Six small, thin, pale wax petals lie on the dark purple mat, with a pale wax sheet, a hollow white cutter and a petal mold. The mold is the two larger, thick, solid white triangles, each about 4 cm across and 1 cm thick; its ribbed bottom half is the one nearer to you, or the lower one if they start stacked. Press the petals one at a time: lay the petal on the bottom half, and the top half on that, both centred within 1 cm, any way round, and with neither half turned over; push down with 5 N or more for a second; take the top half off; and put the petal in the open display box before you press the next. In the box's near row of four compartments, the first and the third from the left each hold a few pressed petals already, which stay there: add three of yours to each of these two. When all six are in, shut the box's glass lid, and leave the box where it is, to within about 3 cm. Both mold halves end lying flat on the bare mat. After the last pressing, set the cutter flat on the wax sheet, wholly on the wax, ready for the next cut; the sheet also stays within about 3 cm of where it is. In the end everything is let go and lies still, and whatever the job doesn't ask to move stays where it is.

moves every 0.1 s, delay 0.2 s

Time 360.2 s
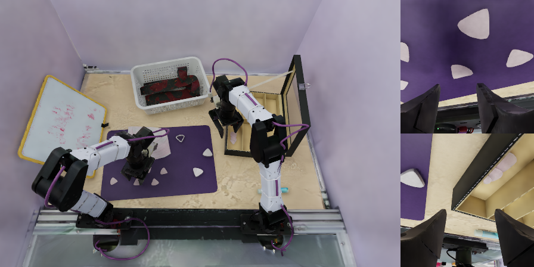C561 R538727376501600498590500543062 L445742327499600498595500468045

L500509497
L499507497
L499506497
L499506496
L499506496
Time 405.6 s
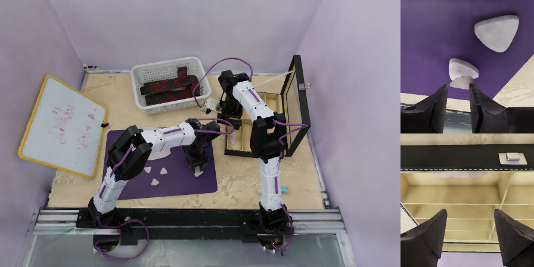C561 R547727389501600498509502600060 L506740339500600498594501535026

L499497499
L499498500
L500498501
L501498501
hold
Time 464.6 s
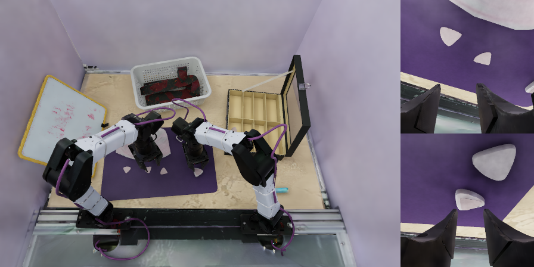C561 R507741341503600501595497530033 L460731338499600498583502556044

R502510498
R502510498
R502508498
R501509499
R500508499
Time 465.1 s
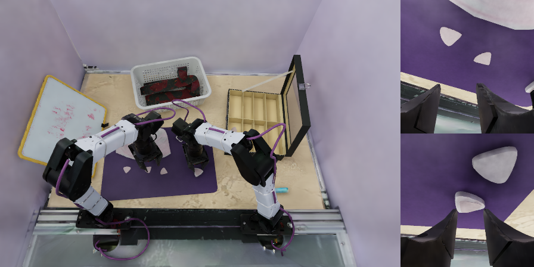C561 R507742340503600500595497530033 L460731338499600498583502556044

R500506500
R500504500
R500503500
R500503500
R500503500
R500503500
R500503500
R500503500
R500503500
R500503500500500500494
R500503500500500500494
R500503500500500500488
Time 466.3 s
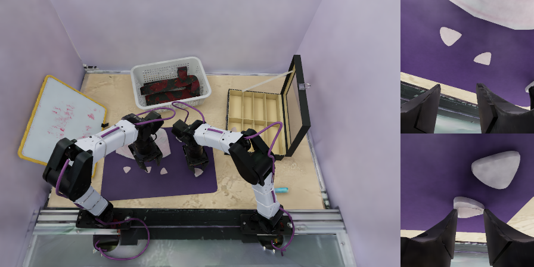C561 R507744340504600499595496530033 L460731338499600498583502556044

R502503500500500499488
R502503500500500499488
R503503500501500499488
R502502500501500499494
R503503500501500499494
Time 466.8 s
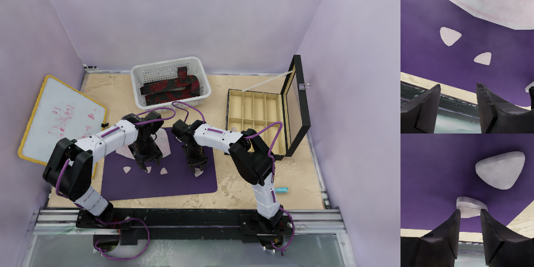C561 R506744340503600499595498530026 L460731338499600498583502556044

R503496501501500499494
R503490501501500499504
R503483501
R502477501
R502471502501496499500
R502464502501492499500
R503456506501485501500
R505451509502479502500
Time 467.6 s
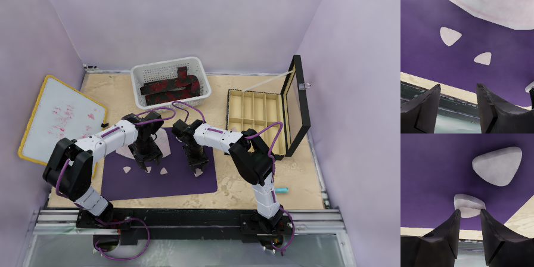C561 R507743339505600498595496531026 L460731338499600498583502556044

R512451513502475503500 L506504500
R517452515502472503500 L512509500
R525458521501470503500 L522518501501500499500
R530463526501470503500 L531526502
R535470530501469503500 L530527502502500498500
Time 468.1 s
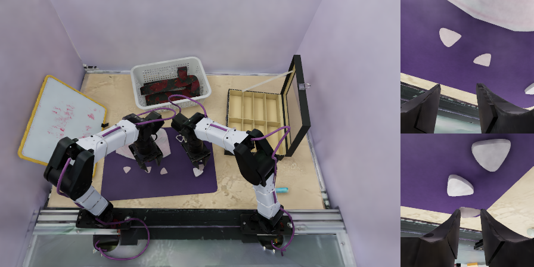C561 R510734342505600498585497552026 L461733338498600498582503557044

R536473531502468504500 L523526502502499498500
R535474532502467504500 L514516503503498498500
R535474532502466505500 L509507503503499498500
R535476531502466504500 L507502501
R535477531502466504500 L506501500
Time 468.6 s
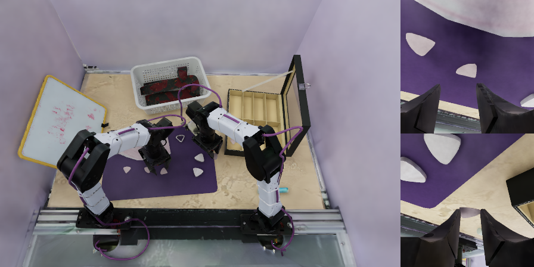C561 R524731353505600497565499576026 L468741338499600498582502557044

R537477534502466505500 L504501498
R539478536502466505500 L504501498
R531481532502467505500 L502501498
R522484526503469505500
R508487516503474504500
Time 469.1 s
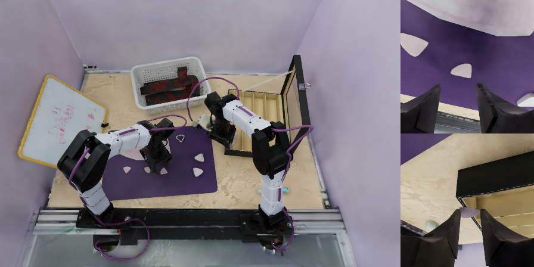C561 R540731365505600496536502593026 L470742339500600499582500557044

R500488511503478504500
R497488507503485504500
R497488504502491504500
R496488502502494503500
R496488500502496503500
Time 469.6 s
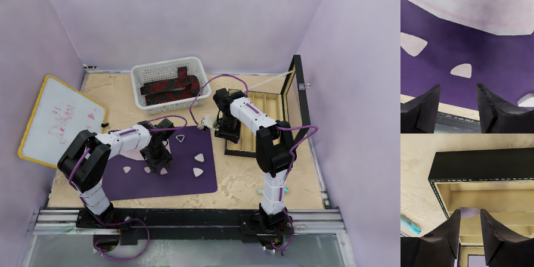C561 R546731371504600497513503599026 L470742338500600499582500557044

R495488500502497503500
R496488500502498503500
R497488500502499503500
R497489500501499503500
R497492499
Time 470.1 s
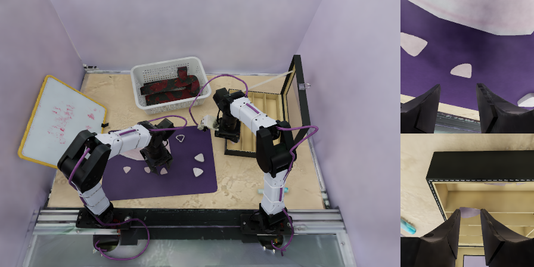C561 R545730371504600498510502599026 L470742338500600499582500557044

R497496499
R498498499
R499498501
R499498502
R499499503
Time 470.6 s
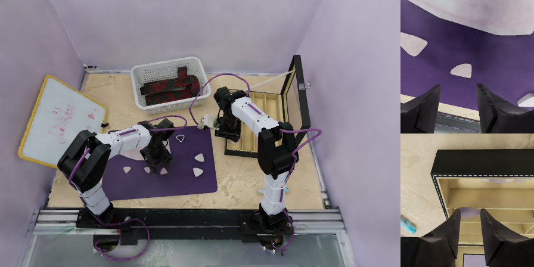C561 R545728371502600498509502600026 L470742338500600499582500557044

hold
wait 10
R500508499 L501504500
R500514499 L500509500500501499500
R500520499 L501512500
R501526498 L501513501
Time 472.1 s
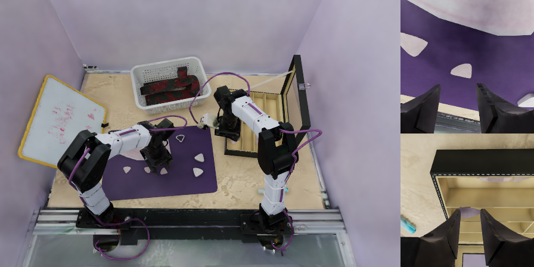C561 R544727371501600499509501600026 L470742338500600500582500557044

R502529496 L502509502
R502529496 L502507502
R502527497 L501506501
R502524497 L500506500
R502520497 L500506500
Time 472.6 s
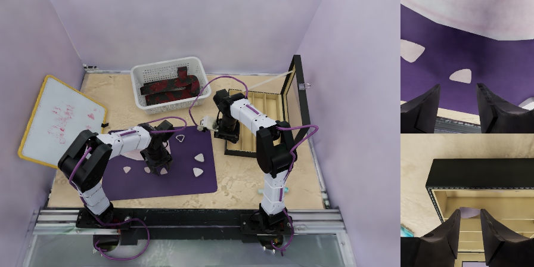C561 R544733371501600499509501600026 L470744339501600501582499557044

R502518496 L499505499
R502517495 L500503500
R502515494 L500500500
R502513494
R503511494 L500502500
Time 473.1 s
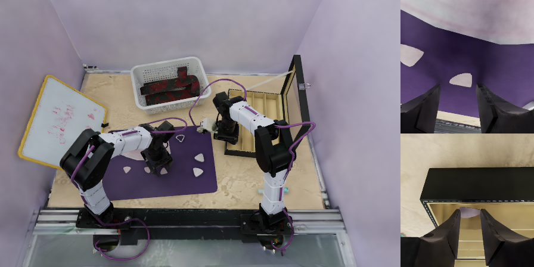C561 R544737372501600500509500600026 L470746338501600500583500556044

R503511494 L500505500
R503511494 L500508500
R503510493 L500507500
R503509494 L500504500
R502505496 L501503500
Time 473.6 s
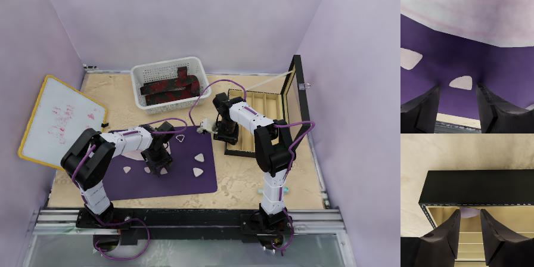C561 R544738372501600500509500600026 L470747338501600500583500556044

R500502499 L501503500
L501503500
L500503500
L500503501
L500504500
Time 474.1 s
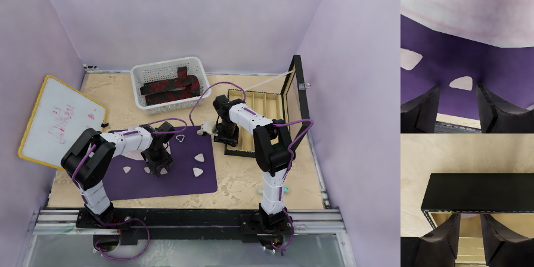C561 R545740371501600498509502600026 L470747338501600500583500556044

L501503500
R501500500500500500514 L501503500500500499494
R501500500500500500508 L501503500500499499494
R501500500500500500506 L500503501500499500488
L501503501500499500488
L501503501500499500488
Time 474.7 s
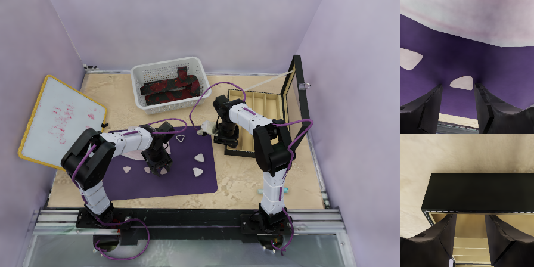C561 R545740370502600498509502600035 L470747338501600500583500555038

L501503501500499500488
L500503501500499500488
L500503501500499500488
L500503501500499500494
L500503501500499500494
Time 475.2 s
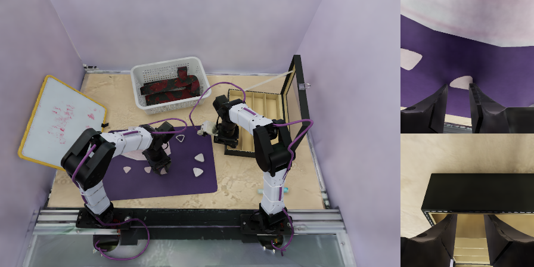C561 R545740370502600498509502600034 L470747338501600499584499555026

L500503501500499500494
L500503501500499500504
R500492500 L500503501
R499485500 L501503500
R499479500 L501503500
R499472502 L501503500
R499466504 L500497501
R498462506503500501500 L500491501
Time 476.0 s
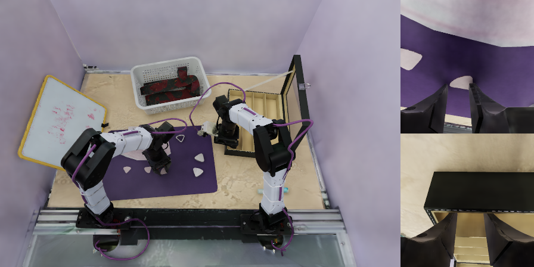C561 R545740370502600496509503600034 L470747338501600499584499555026

R498462504503500501500 L500485501
R499461503503501501500 L500479501
R499466503503505501500 L508472502501502500500
R500471503503510501500 L516467502501505500500
R499476506503516501500 L535467502501507500500
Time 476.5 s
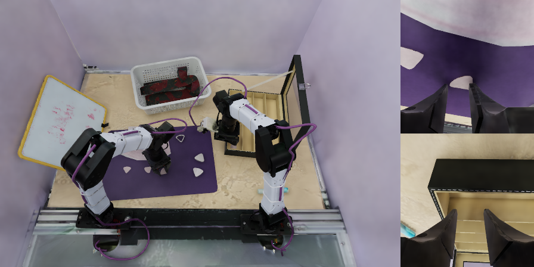C561 R545733370502600496509504600034 L470746338501600499584500555026

R498479509503522501500 L550471498501509500500
R497483515503526501527 L560480495499510502500
R497489519502528500527 L563486493498509503500
R498497519499530500520 L558490493498508504500
R498499519499530499500 L554491494498507504500
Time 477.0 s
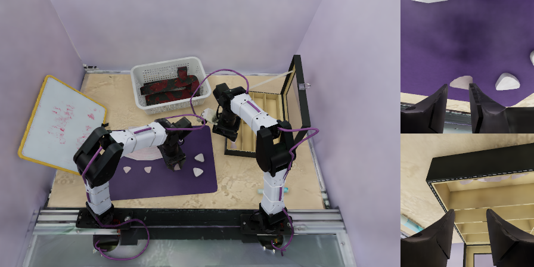C561 R543727374501600500526500596050 L487739340503600501590497544026

R499498515499528499500 L536495494498506504500
R500495510500527500500 L522499495499506504500
R501494505500522500500 L505498495499503504500
R502494503500518500500 L499493496499502503500
R501494503500512500500 L499489498
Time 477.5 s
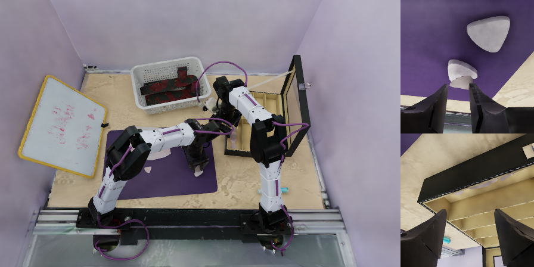C561 R542729380501600499554501584061 L506741340501600499594499535026

R500495503500508500500 L500488499
R500495503500505500500 L501488499
R500494503501503500500 L500488498
R500494504 L500490499
R501495503 L499493498
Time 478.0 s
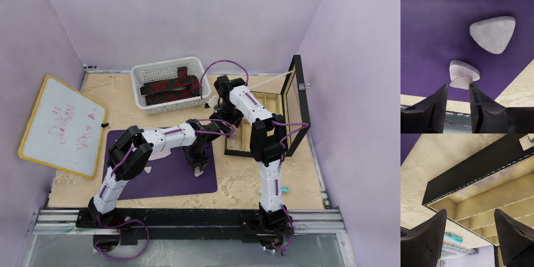C561 R542728379501600498563501577061 L506741339499600498594501535026

R501497502 L499495499
L500496500
L501496501
L501497501
L501497501
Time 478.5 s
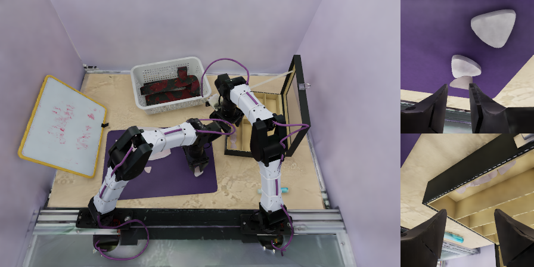C561 R542727380501600499565500576061 L506740339498600498594503533026

L501498501
L501497501
L501498501
L501498501
L501498501
L501498501
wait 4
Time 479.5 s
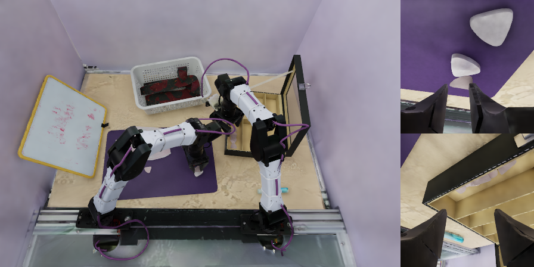C561 R542727380501600499565501576061 L506739339498600498594502533026

L500506499
L500510498
L499513497
L498515497
L499513497
L500511498
L499511498
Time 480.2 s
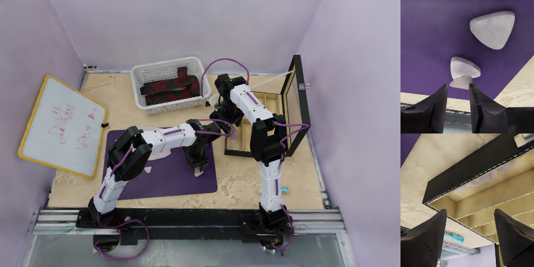C561 R542727380501600499565501576061 L506741339499600499594501533026

L498511497
L497511496
L497510497
L497510496
L497509496
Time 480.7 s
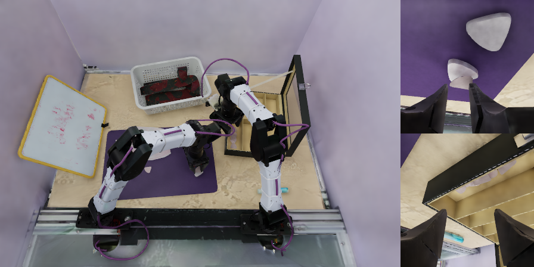C561 R542727380501600499565501576061 L507741339500600500594500533026

L496509496499500502514
L497509497499500502512
L498507498499500502510
L500504500
L500504500
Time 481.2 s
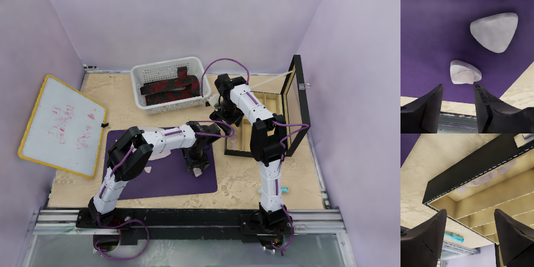C561 R542727380501600499565501576061 L506743338499600499594501533038

L500504500
L500498500
L500491500
L501484501
L502478501
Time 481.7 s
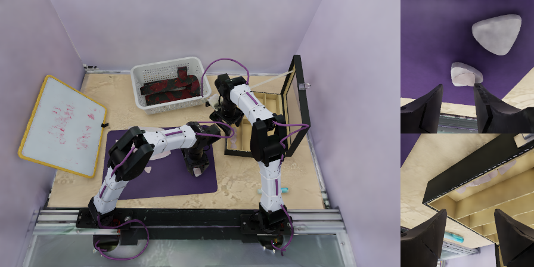C561 R542727380501600499565501576061 L506743338498600499594502533038

L494475501500498500500
L485473500500496500500
R493500496500503500500 L464475500500494500500
R487500492500506500500 L448474501500493499500
R472500482500513500500 L432476503501492499507
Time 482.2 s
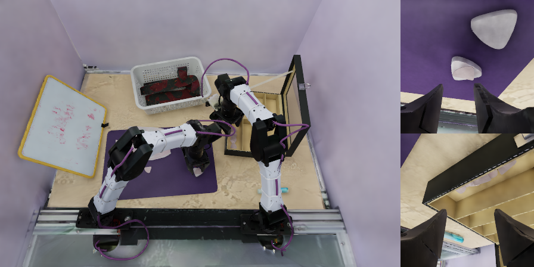C561 R542727380501600499565501576061 L505740338498600498594503533038

R459501473499518500500 L430480508502491497507
R447504463499524500500 L431485508502493497505
R442507458499528500500 L432489507502494497500
R443512458500532500500 L433490507503495497500
R444514461502534500500 L432491506503495497500
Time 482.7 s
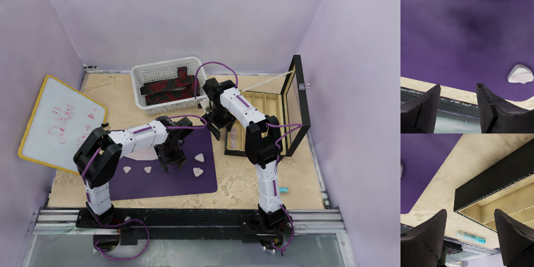C561 R530729373502600497575501566061 L479735337496600496590505544044

R450519467503533501500 L431491505503496497500
R456523472503532501500 L431491504502496498500
R471521483502528501500 L435493502
R483517492502523501500 L439494500501500499500
R493512497501516501500 L453496498501501499500
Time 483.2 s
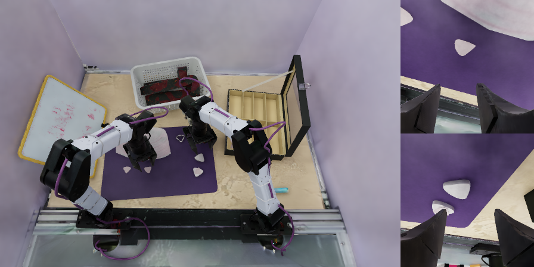C561 R510736358502600497592499540061 L452733339499600498583502555044

R497510497500510500500 L464497496500501499500
R500508497500506500500 L480497496
R501506497499504499500 L490498495
R503506496 L495498495
R503505496 L497498495
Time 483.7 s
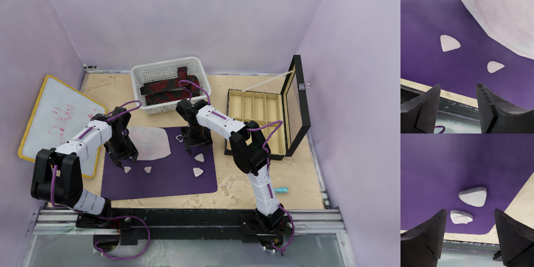C561 R506738358500600499597500526061 L437732340499600499582501557044

R503505496 L497497495
R503504496 L497497496
R502503498 L497497496
L499498497
L500499497
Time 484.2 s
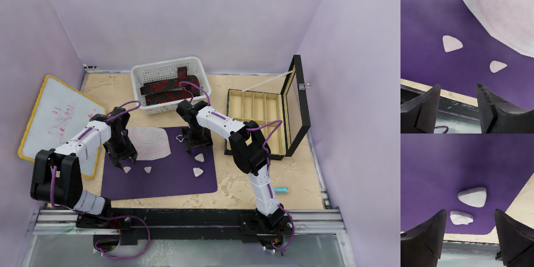C561 R507739357501600498597499523061 L436732339499600499583501556044

L501500497
hold
hold
hold
hold
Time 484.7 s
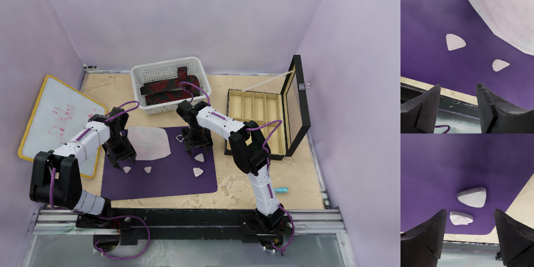C561 R507740356501600498597499523061 L435732338499600499583501556044

hold
R500503502
R500506504
R499508504
R499510503
R499509502
R500509502
R500510501
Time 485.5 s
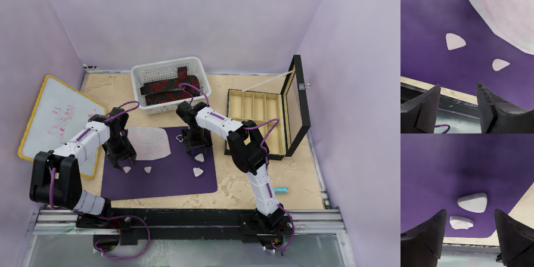C561 R507742357502600497597499523061 L435732338499600498583501556044

R500510501
R500507501
R501505501
R501502501
hold
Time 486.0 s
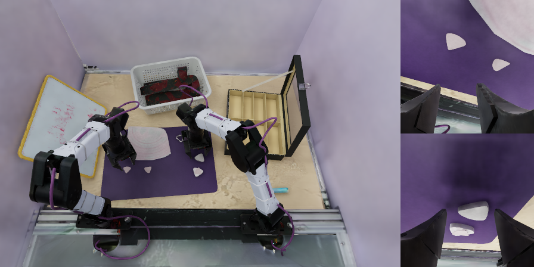C561 R507745357501600498597499523061 L435732338499600498583501556044

hold
hold
R501501500500499500464
R501501500500499500464
R501500500500499500474
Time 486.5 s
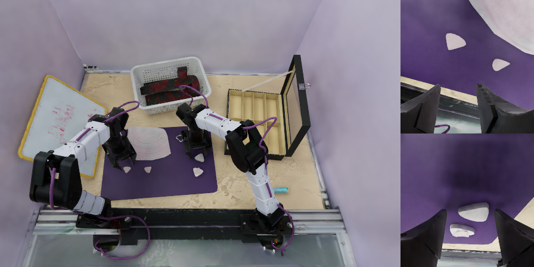C561 R506745357501600498597499523056 L435732338499600498583501556044

R500500500500500501488
R500500500500499500488
R500500500500500500488
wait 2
R500494500
R500488500
R500482500
R499477501
R498471491
R495467483
R493468466502501502490
